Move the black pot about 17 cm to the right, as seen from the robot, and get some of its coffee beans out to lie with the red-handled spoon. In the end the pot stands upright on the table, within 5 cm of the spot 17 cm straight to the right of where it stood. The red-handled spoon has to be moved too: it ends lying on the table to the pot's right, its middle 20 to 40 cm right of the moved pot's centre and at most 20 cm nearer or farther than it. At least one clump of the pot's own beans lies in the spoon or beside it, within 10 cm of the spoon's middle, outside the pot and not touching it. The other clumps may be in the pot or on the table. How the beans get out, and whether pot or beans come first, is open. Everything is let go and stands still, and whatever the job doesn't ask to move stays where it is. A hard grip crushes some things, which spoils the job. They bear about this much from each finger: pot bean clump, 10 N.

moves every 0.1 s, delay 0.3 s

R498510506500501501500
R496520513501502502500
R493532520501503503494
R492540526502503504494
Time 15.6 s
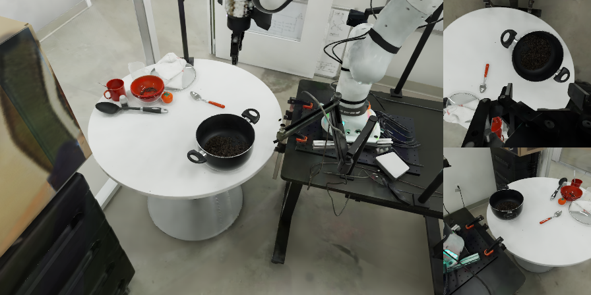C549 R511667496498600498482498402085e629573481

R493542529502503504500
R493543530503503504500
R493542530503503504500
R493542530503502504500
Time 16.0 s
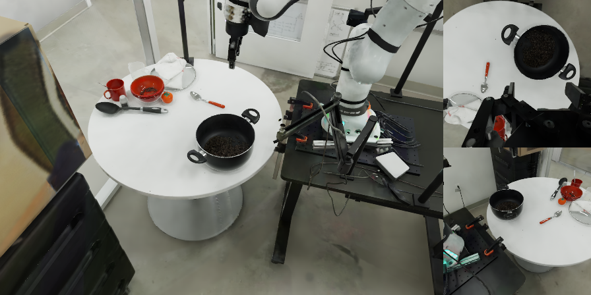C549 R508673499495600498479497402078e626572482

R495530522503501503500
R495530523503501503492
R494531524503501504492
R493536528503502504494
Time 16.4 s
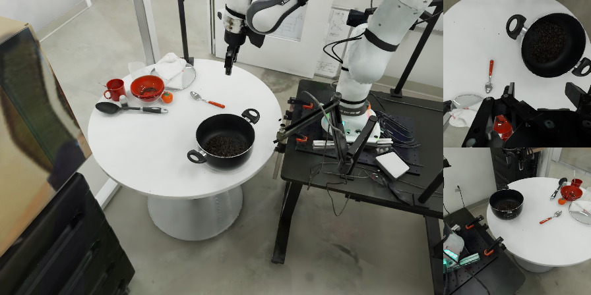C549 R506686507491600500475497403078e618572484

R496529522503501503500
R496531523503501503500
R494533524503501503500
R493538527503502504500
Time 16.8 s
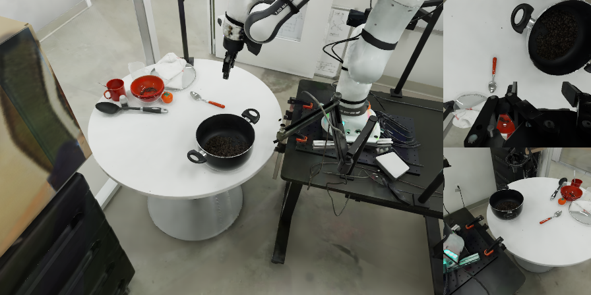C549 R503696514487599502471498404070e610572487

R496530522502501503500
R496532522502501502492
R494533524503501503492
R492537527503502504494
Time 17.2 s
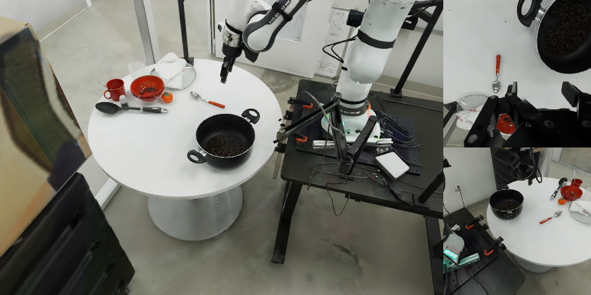C549 R501705520483599504469499405070e602573490

R494529522503501503500
R494531522502501503500
R491532524502501503500
R488536528503502504500
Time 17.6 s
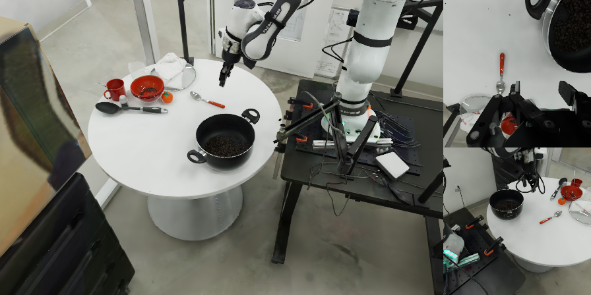C549 R500715526480598506466499406062e593575494

R490529523502501503500
R489532523502501503492
R488534525502502503492
R486538528502502504495
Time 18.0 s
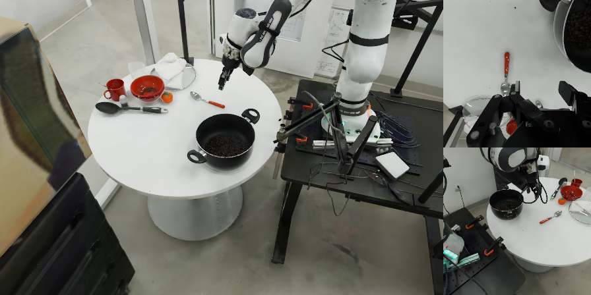C549 R499723531478597508464500407062e585578498

R489530521501502503500
R488533522501502503500
R487534523501502504500
R485538525502502505500
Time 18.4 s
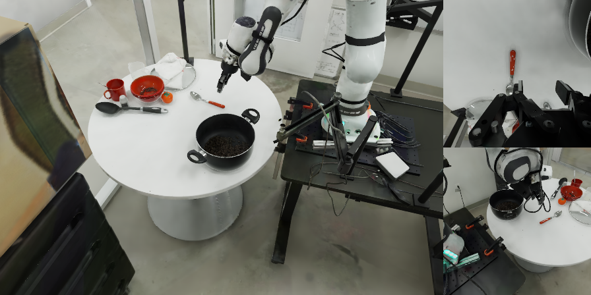C549 R497733538475596511461501408054e574585503

R488530520501502504500
R489531519501502503492
R488528518501501503492
R488526517501501503494
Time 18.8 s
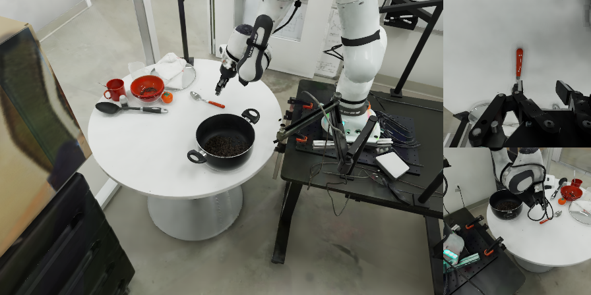C549 R495742544472595513458501409054e566592509

R489524516501501503500
R491521514501501503500
R492515510
R493512508
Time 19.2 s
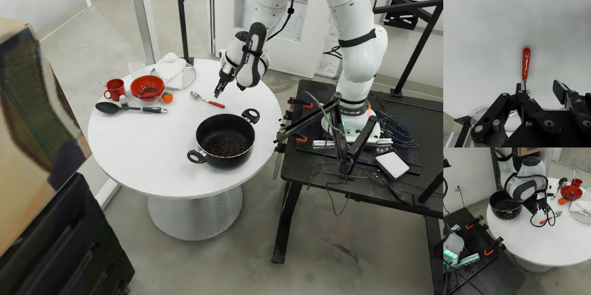C549 R493750549471594515456501410046e561599514

R493510507
R494509507500500502500
R494509508
R495509508501500502500
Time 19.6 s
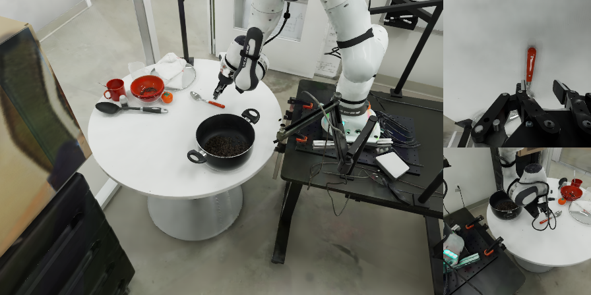C549 R492755552469594516455500411046e558604517

R495509508
R496508506
R497505505
R497503504
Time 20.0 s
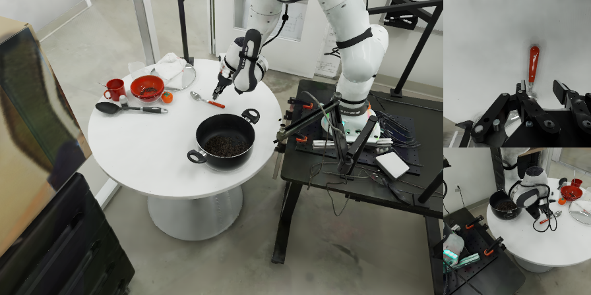C549 R491757553469594516454500411046e557607519

R498501503
R498501503
R499500503
R499501502
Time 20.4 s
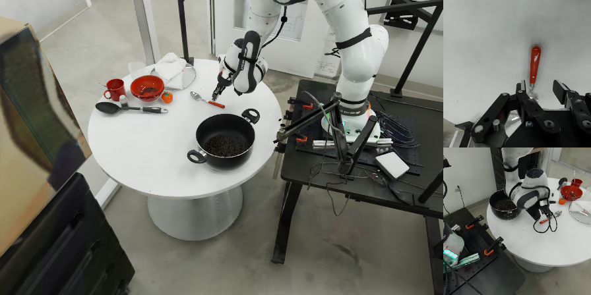C549 R490759554468593517454500411046e556608519

hold
hold
hold
hold
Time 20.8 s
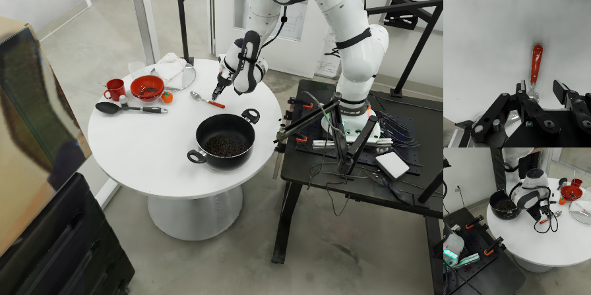C549 R490759555468593517455501411046e556609520

R500509500
R500516501500501501500
R501519501
R500520501
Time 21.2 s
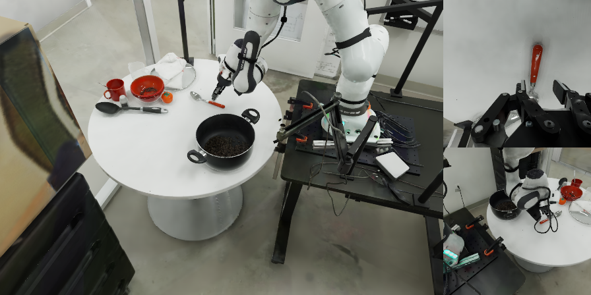C549 R490759555467593517455500411046e555609520

R500518501
R498515501
R498512501
R498511501
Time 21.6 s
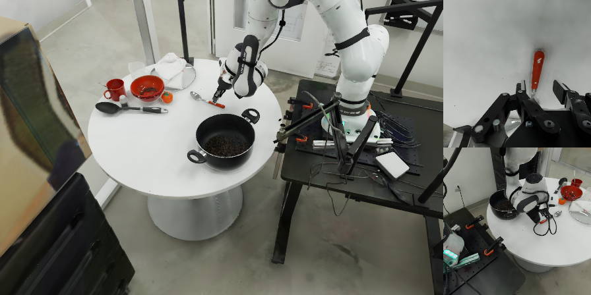C549 R491764555467593517454500411046e554613522

R499510501
R499508501
R499507501
R499505500
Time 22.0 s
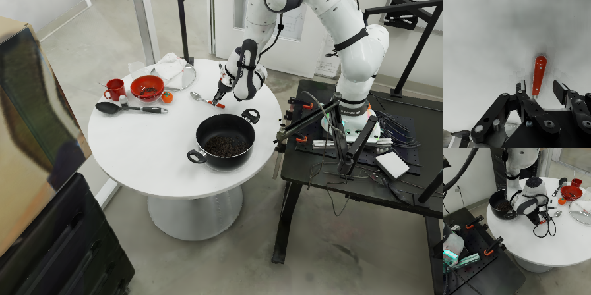C549 R490768555467593517454500411046e552617523

R499503500
hold
hold
hold
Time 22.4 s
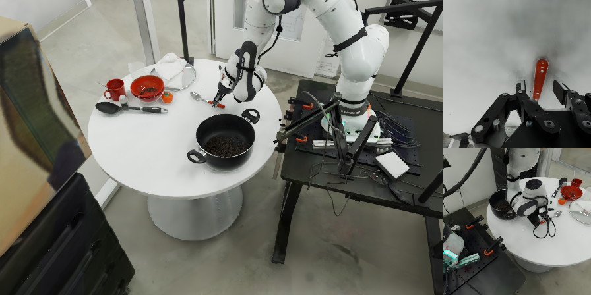C549 R490770555467593517454500411046e551619523

R500500500500500500460
R501500500500500500460
R501500500500500500460
R501500500500500500467
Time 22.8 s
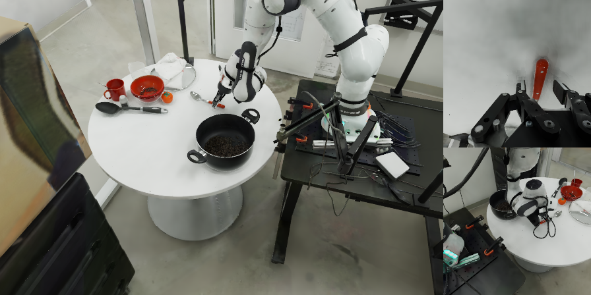C549 R490770555467593517454500411044e551619523

R501500500500500500475
R501500500500500500484
R501500500500500500486
R501500500500500500486
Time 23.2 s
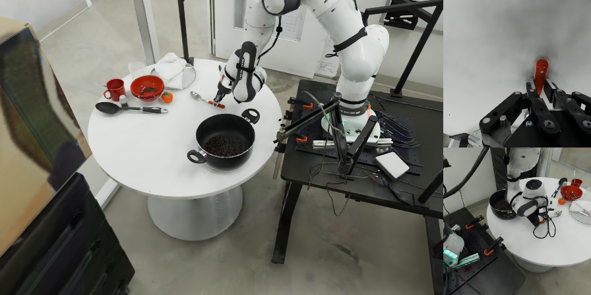C549 R490770555467593517454500411016e551619523

R501500500500500500486
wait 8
R501489501499498497490
R502478503498497495490
R503457507496494491490
R503437509495492487490
R504421511494490485490
R507412511494489484490
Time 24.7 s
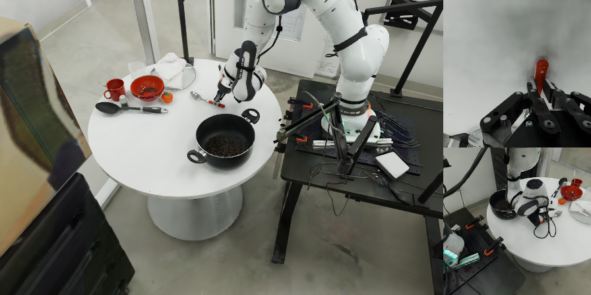C549 R490769556468593516455500411014e553617523

R510411506494488484490
R513413503495487483490
R516423490496485481490
R519431479497484480490
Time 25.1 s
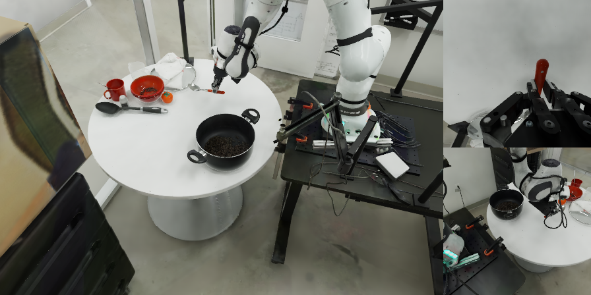C549 R490751560480598508463500407014e563602521

R520447468498485482490
R521460462499486483490
R520470463500488485490
R521477461501488486490
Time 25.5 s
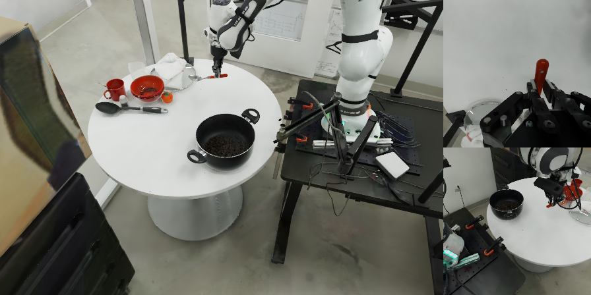C549 R493730557497600501477500403014e574589515

R522480460502488487490
R524480458503488487490
R525479457503488487490
R526478457504489487490
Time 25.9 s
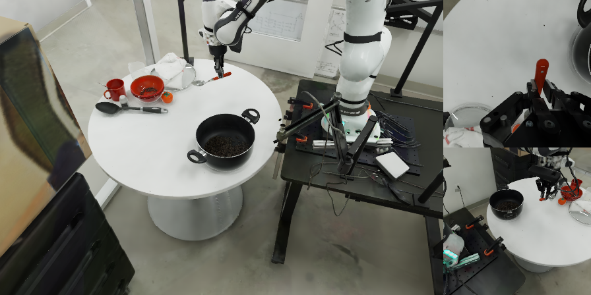C549 R498722545511599499490500401014e577585509

R526477458504489487490
R526477459504490487490
R525478460504490488490
R525478461505490488490
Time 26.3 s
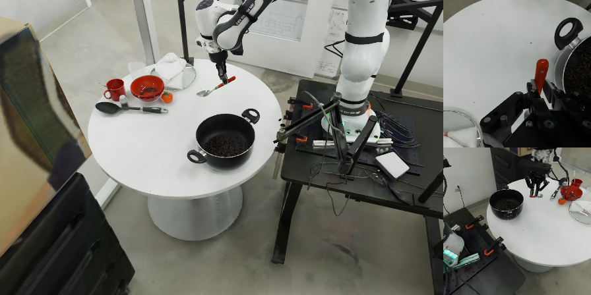C549 R502720533522598501502500400014e578583504

R524480461505490488490
R524481461505490488490
R523482462505490488490
R520490463506491487490
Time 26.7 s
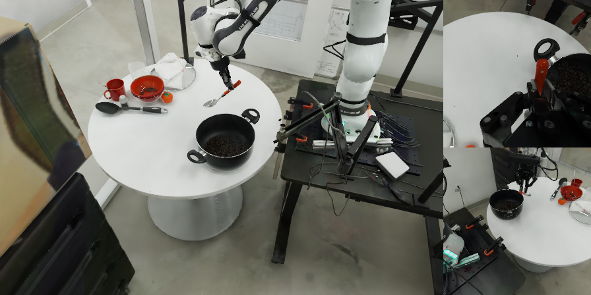C549 R508716517535594504515498401014e579581499

R517498464506492487490
R513503468505493488490
R507512473505495488490
R501515480505497490490
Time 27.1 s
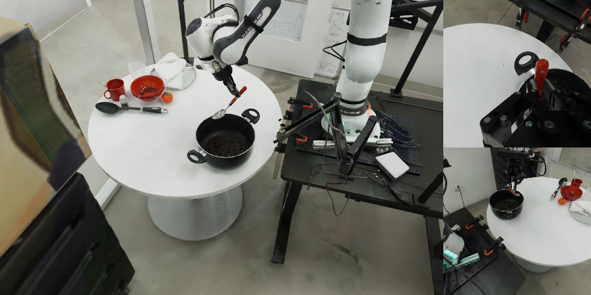C549 R515714504546589509526496404014e579581495

R497516486504499491490
R495514490504500492490
R494510494505500493490
R494507495505500495490
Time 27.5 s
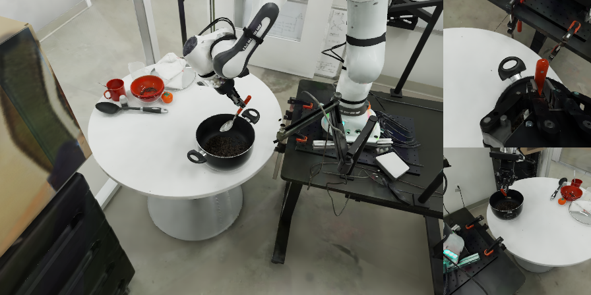C549 R519718493554583513532494405014e574583493

R494504496505500496490
R495502497505500496490
R495501498505499496490
R495501498505499497490
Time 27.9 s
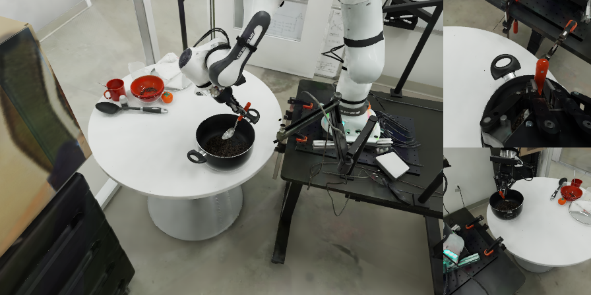C549 R519724490559580512532491406014e567588494

R495501497505500497490
R495500499506500497490
R495497501506500498490
R495496503506500498490
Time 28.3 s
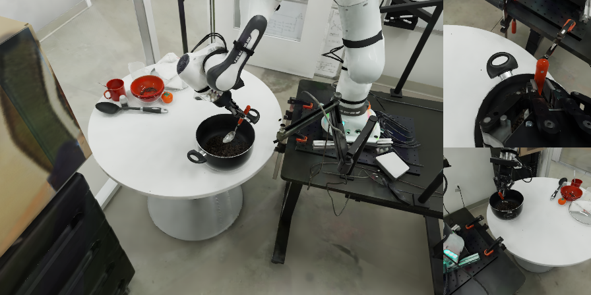C549 R519726488561579512532490406014e565590494

R495494504505500499490
R496494504505500499490
R496494504505500499490
R496495503505500499490
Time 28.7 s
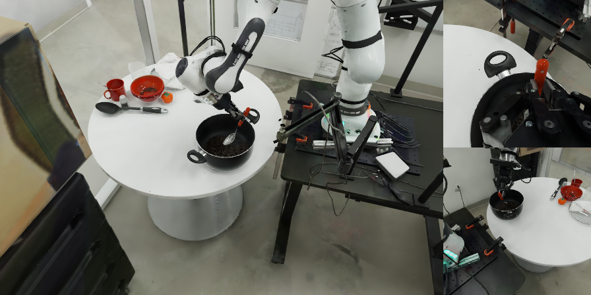C549 R519727487562578513532490406014e563591494

R497497501503500500490
hold
hold
R501500502
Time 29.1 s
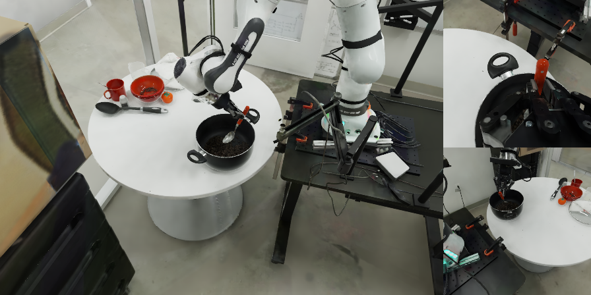C549 R518726488562577516532493406014e563591494

R501500502
hold
hold
hold
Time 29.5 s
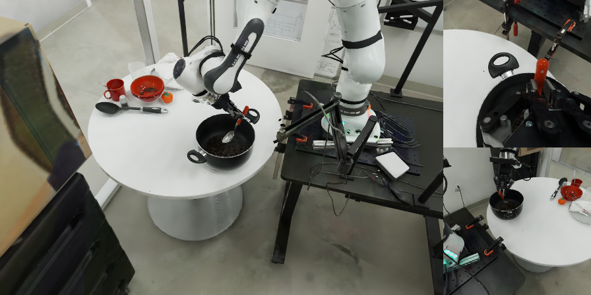C549 R517725488562577516532494406014e562591493

hold
R500511500
R500522500
R499533499
R497540498500500500490
R495539497500500499490
R493535497501500499490
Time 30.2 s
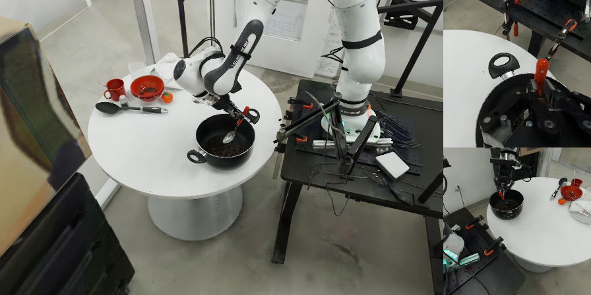C549 R518728488563576517533494406014e561593494

R491529496499502499490
R491525496497504500490
R491519495492510501490
R491516494487515503490
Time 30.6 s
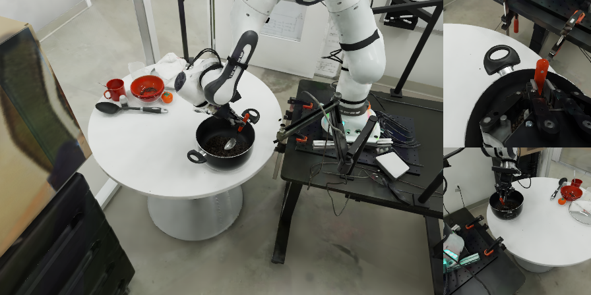C549 R519737488565574517533493406014e555598494

R492514492482519504490
R493513492479520504490
R494513491479521505490
R495513487479521507490
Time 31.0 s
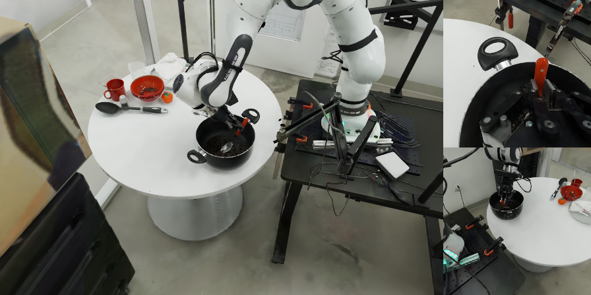C549 R517742487566575509526488404015e552602497

R497513483481522509490
R500513481483522511490
R502511481485523512490
R504510482486523512490
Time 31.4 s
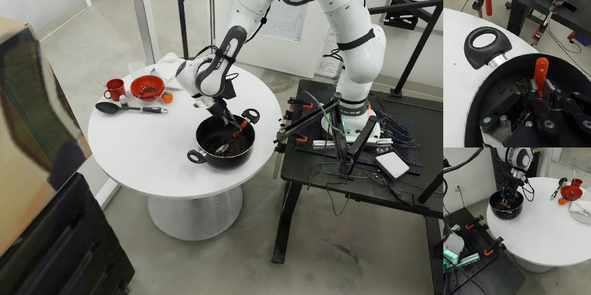C549 R515746487562576482507472404015e553603505

R503507483489524512490
R501504485491525511490
R499501486494526509490
R497498487496526507490
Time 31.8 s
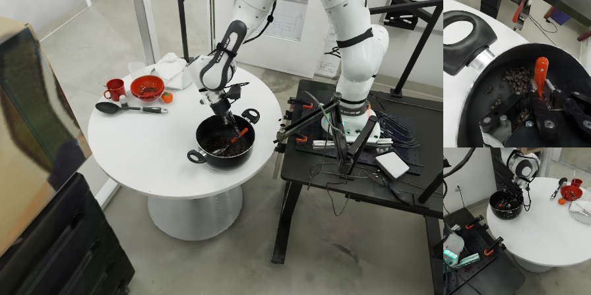C549 R515751483548577458490458410015e556604513

R496496489498527505490
R495495491499527504490
R494493495500528503490
R494493498501528502490
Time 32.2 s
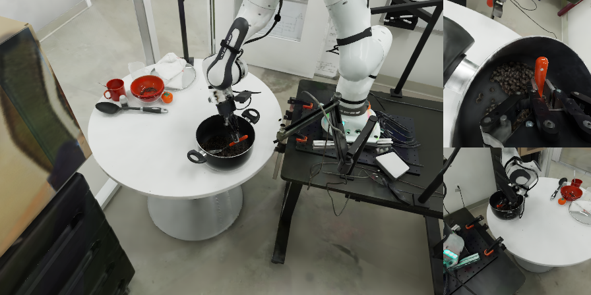C549 R513753478530577443471451418015e559603518

R495492501501528501490
R496492502501528500490
R496492502503528500490
R496493503505528499490
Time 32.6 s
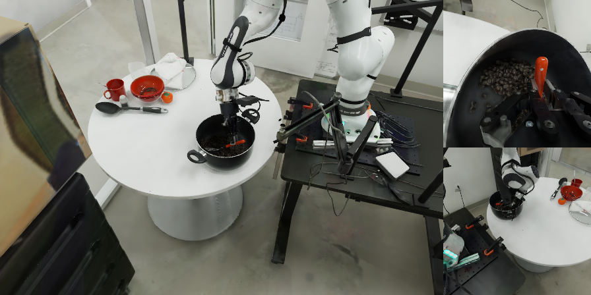C549 R510754476512576436451449430014e562603521

R498496500512522498490
R500499498518517496490
R502500495523512494490
R502500493526509493490
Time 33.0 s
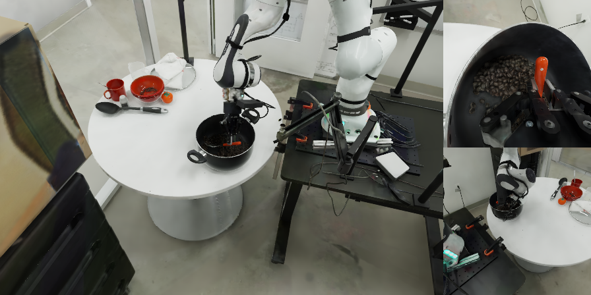C549 R506754475495577437434450444014e563602523

R502499495528507493490
R502497499529505493490
R502496503529504494490
R502495505529504494490
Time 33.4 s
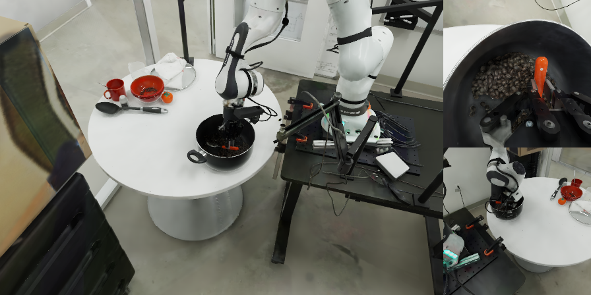C549 R505757472494588453425465444014e560600513

R501490505528504495490
R500487504526504495490
R502470503517503497490
R502454503509503499490
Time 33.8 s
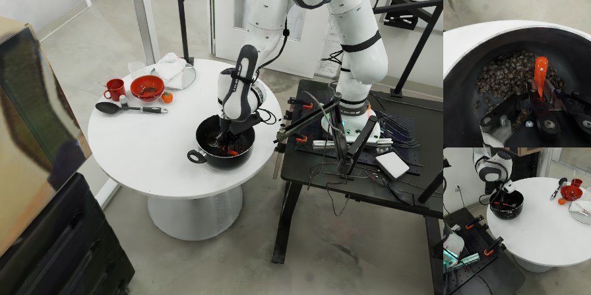C549 R505759470501597476423485438014e556597489

R504441505502503500490
R508433508498504500490
R513430507497503500490
R517430504497503500490
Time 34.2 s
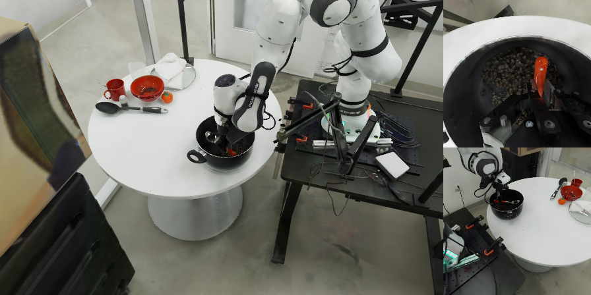C549 R503755469504600498422502437014e561594467

R518439500497502500490
R519447498497502500490
R517465498497502500490
R515480500
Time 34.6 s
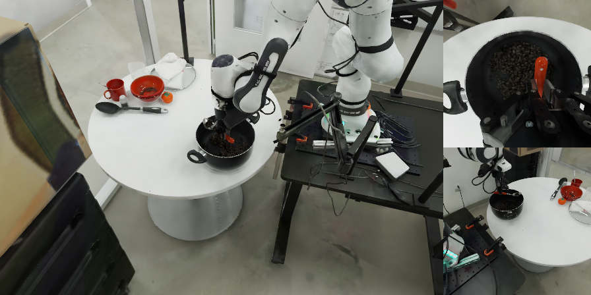C549 R501735471503600498422501438014e575583472

R514491501
R512496502
R510497502
R508497502
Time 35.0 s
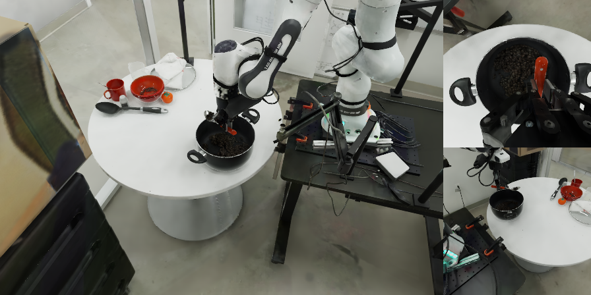C549 R503725470503600496421500438014e584578477

R507496501
R505496501
R503496500
R501498500
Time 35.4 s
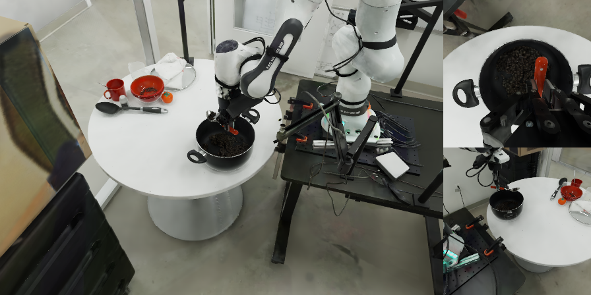C549 R505725470503600496421500439014e585578478

hold
hold
R498502501
R498502501
